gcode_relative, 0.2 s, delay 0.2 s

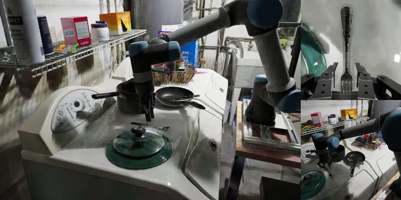R 475 438 44, -17 1 -98, -3 -100 0, 26. Camera 182 1233 467, 32 -87 -38, -94 -34 0

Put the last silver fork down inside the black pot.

G91 G1 X-0.1 Y-0.2 Z0.5 A0.0 B0.0 C0.0 S26.0
